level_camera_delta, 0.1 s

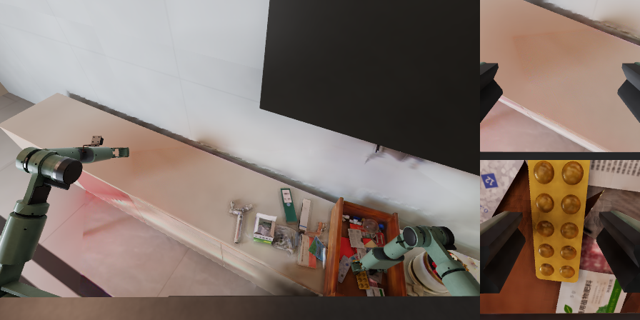R 493 949 256, 0 100 -1, 100 0 -2, 50. L -442 609 564, 2 69 72, 100 -2 0, 75. Base. Camera 1000, 1 75 66, 100 -1 0

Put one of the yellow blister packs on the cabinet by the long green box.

R500503500500500500502 L500500500 B500500500
